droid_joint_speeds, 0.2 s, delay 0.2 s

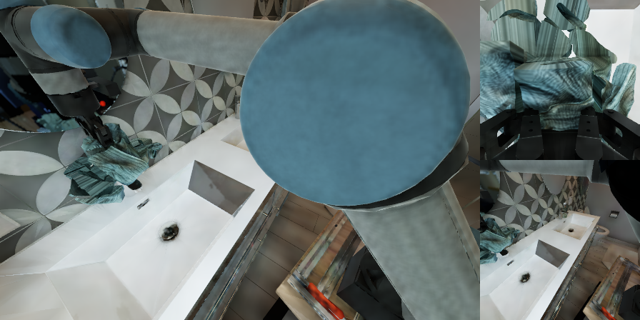R joints -164 -46 44 -87 -90 97, 720 341 249, 0 0 -100, -99 -16 0, 32. Camera 200 367 527, 52 -56 -65, -73 -68 1

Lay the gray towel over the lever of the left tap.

[0.00, 0.04, -0.01, 0.00, 0.01, 0.00, 1.00]
